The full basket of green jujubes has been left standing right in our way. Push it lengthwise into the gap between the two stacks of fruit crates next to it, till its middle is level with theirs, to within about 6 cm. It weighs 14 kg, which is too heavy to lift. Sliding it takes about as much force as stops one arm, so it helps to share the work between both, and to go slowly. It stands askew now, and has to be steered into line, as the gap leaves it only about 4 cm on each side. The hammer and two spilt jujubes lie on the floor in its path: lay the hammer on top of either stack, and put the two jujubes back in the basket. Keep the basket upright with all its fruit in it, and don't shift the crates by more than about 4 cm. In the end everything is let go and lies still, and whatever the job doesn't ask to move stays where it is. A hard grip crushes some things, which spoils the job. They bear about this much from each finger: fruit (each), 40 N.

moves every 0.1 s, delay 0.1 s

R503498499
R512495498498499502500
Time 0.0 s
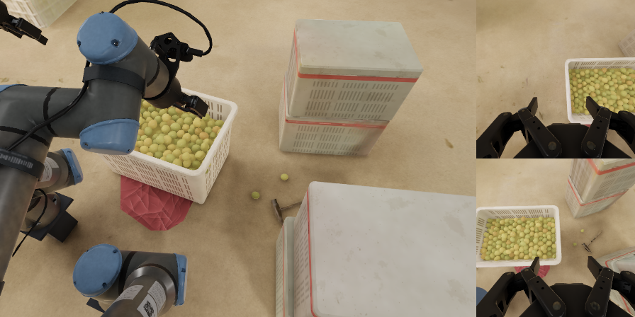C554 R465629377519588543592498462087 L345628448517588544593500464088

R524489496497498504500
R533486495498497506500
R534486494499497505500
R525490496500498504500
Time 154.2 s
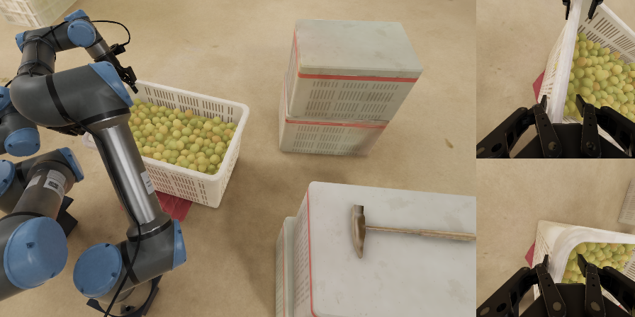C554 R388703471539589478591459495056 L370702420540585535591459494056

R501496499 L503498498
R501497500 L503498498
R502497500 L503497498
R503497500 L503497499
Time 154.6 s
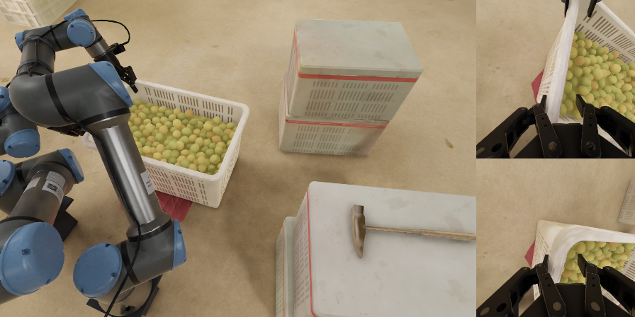C554 R388703471539590478591459495056 L372702419540585535591459494056

R503498499 L502498500
R504498499 L503498500
R500500500 L500500500
L500500500
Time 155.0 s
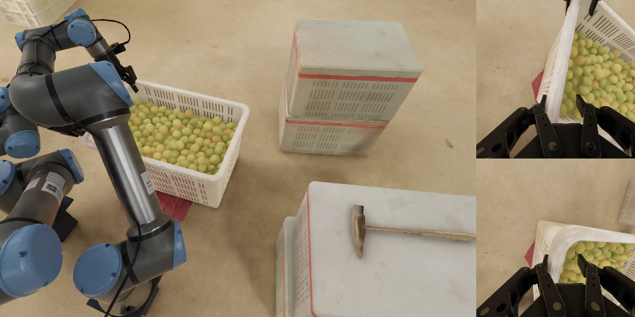C554 R388702471538590478591460495056 L372702418540585535591459495056

R500501501 L494502502
R495502501 L495501502
R495502501 L497501501
R495502501
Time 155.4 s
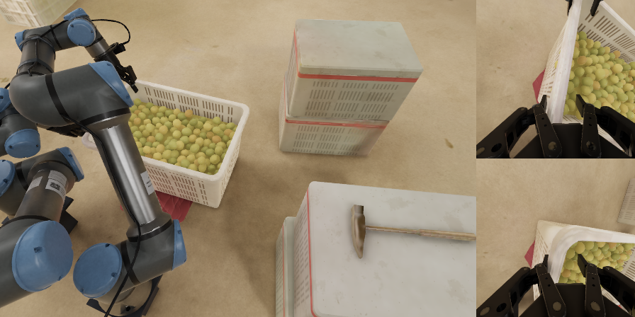C554 R388702471538590478591460495056 L370703419540585535591459494056

R498502500
R498502500
R498502500
R499502500
R499502500
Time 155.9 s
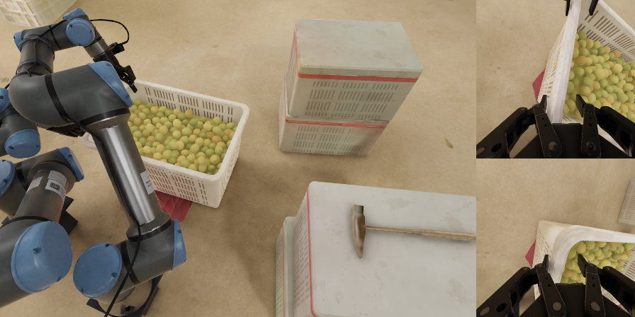C554 R387702471539590478591459495056 L371703419540585535591459494056

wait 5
L500499500
R500500500 L501498500
R501500500 L501497501499500500500
L501497502
L500497501
L500497501
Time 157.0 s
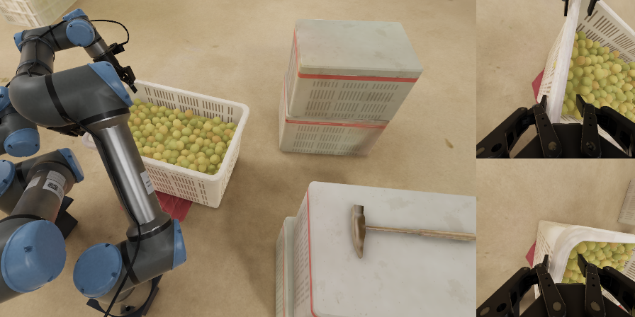C554 R387703471539590478591459495056 L371702419540585534591459495056

R502499499 L501497500
R503499499 L501498501
R502498499 L501498500
R502497500 L501498500
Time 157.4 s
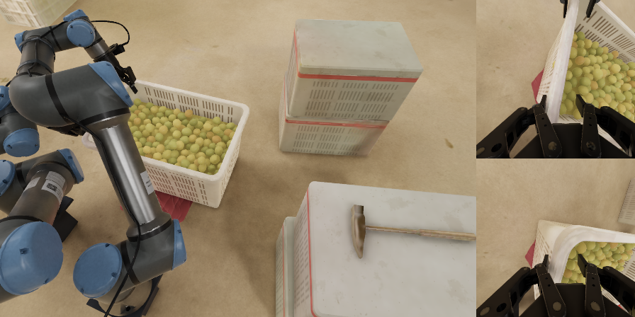C554 R388703471539589478591459495056 L372702419540585534591459495056

R502497500 L502498500
R502497499 L501499500
R501497500 L502499500
R501498500 L501499500
